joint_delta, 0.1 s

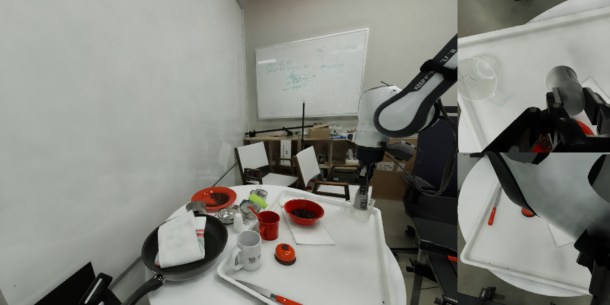R joints -29 -9 2 -157 -1 150 -14, 353 -182 206, 1 -1 -100, 22 98 -1, 29. Camera 406 559 528, 55 -80 -25, -83 -55 -7

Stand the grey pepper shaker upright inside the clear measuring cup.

R477528468538500477444471
